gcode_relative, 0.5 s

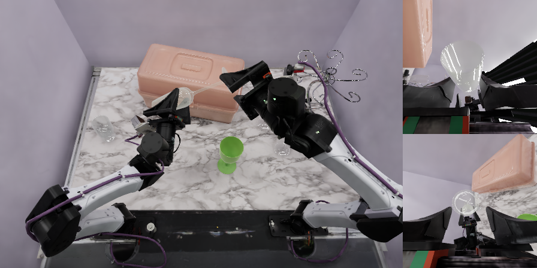R 292 -49 418, 91 34 -22, -3 -49 -87, 91. L 313 104 345, 98 -7 18, -13 45 88, 59. Camera -164 56 955, 50 -2 -87, -2 -100 2

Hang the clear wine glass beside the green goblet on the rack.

T1 G91 G1 X13.1 Y5.1 Z-2.2 A0.1 B0.2 C-0.1 S91.1
T2 G91 G1 X0.0 Y0.0 Z0.0 A-0.2 B0.0 C0.0 S18.0
